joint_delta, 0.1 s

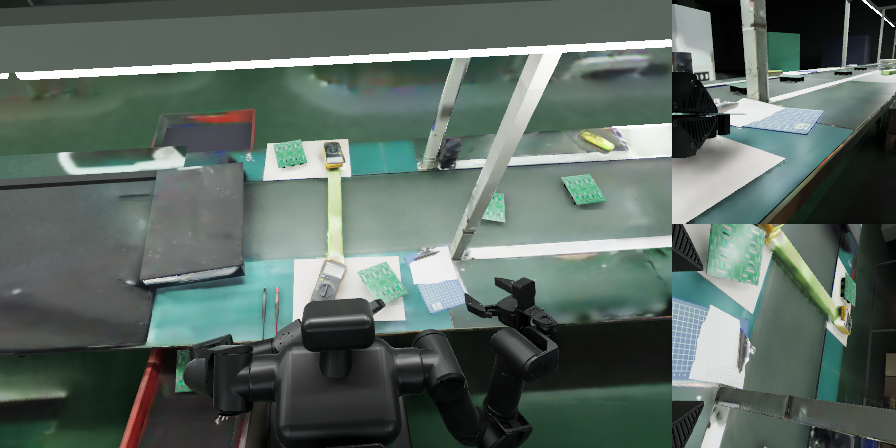R joints 25 -20 -76 -154 -1 75 96, 267 -439 231, 75 34 -56, 39 -92 -3, 108. L joints -23 38 -77 -130 -65 22 -23, 289 -161 75, 49 -83 -26, -14 22 -97, 2. Camera -199 1 1319, 55 -2 -83, -6 -100 -1

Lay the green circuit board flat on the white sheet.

L487504487504499506497498
